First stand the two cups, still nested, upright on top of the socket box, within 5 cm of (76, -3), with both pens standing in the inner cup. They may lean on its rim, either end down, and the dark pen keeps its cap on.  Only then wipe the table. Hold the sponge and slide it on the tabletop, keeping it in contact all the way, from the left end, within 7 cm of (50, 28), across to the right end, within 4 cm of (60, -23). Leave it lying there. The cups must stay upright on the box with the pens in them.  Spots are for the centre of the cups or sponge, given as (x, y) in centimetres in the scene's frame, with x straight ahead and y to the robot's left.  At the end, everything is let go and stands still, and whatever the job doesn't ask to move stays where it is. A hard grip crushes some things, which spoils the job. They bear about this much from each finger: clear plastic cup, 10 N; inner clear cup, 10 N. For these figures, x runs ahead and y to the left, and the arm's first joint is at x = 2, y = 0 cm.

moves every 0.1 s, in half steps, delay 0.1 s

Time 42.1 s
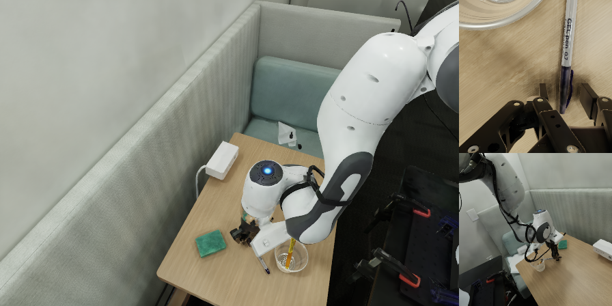C549 R524698332500600500413500451040e581536329

hold
hold
hold
hold
hold
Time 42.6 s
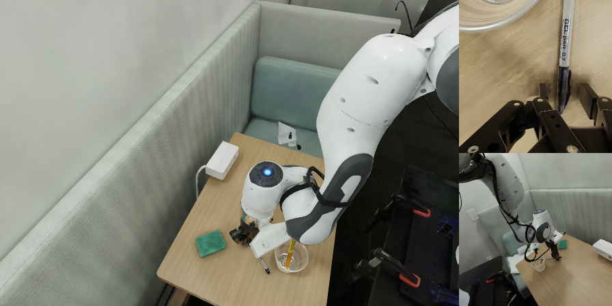C549 R524698332500600500412500452040e581536328

R502502501500502500460
R502504501500500500460
R502504501500500500463
R501504498500500500472
R500502497500500500481
